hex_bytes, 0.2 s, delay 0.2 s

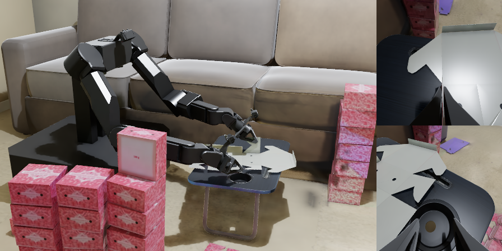R 191 723 1511, 82 48 31, 37 -3 -93, 45. L 297 719 1772, 75 65 -8, -12 1 -99, 2. Camera 1029, 0 34 94, 100 0 0

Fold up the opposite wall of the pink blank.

8077FA7FD80180F7F7A4B7FB81A7F77FA7FD7FBFFF
